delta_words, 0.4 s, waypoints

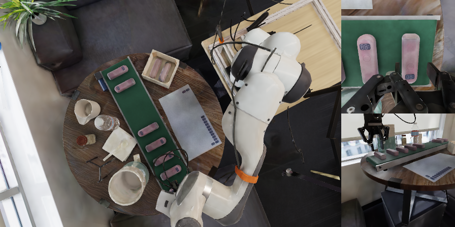R 37 870 -259, -2 100 -1, 47 0 -88, 45. Camera 963, 0 100 8, 100 0 0

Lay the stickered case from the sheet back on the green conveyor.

R right 3 up 42 away 3 tipaway 1 tipright 1 close 1
